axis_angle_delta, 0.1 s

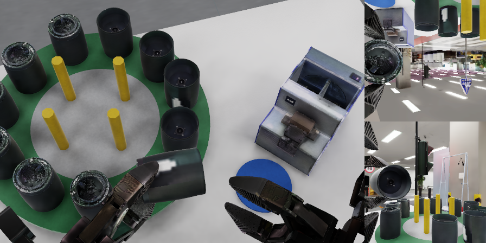R 356 -76 219, 64 77 0, 0 0 -100, 94. L 393 -2 217, 65 -76 -1, 1 0 100, 69. Camera 122 13 838, 49 -9 -87, -17 -98 0

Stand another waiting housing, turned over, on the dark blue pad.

right position: 1.0 1.2 0.0; rotation: 0.33 -0.26 0.91 0.2
left position: 0.0 0.0 0.0; rotation: 0.30 -0.43 -0.85 0.1; gripper: 4.6
